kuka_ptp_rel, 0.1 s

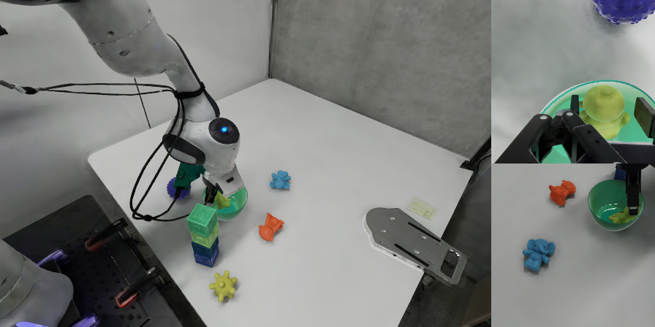R joints 8 34 -5 -131 66 156 -6, 486 38 81, 6 33 -94, 78 57 25, 59. Camera 191 -414 706, 52 52 -68, 71 -70 1

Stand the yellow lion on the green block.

PTP_REL {A1 -0.02, A2 0.09, A3 0.05, A4 0.07, A5 0.06, A6 0.04, A7 -0.04}
GRIP(58.9)
